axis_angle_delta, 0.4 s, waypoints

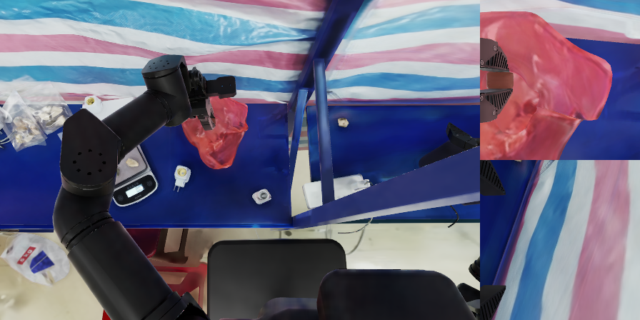R 484 -440 158, 75 32 -58, 38 -92 -2, 108. L 517 248 32, 1 -13 -99, -100 -6 0, 22. Camera 172 155 951, 23 0 -97, 0 -100 0

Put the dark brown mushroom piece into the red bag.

left position: 0.1 0.0 -1.1; rotation: -0.19 -0.96 0.22 0.3; gripper: 2.6
